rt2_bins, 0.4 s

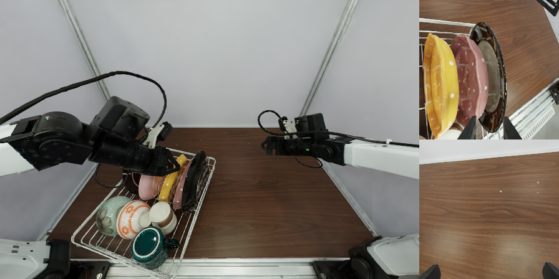R 382 -258 162, 73 28 -62, 18 -96 -22, 93. L 194 107 252, 37 -56 -74, -40 -81 42, 24. Camera -87 6 582, 77 0 -63, 0 -100 0

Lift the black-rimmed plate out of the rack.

0 128 128 128 128 128 128 0 126 126 127 127 129 126 190
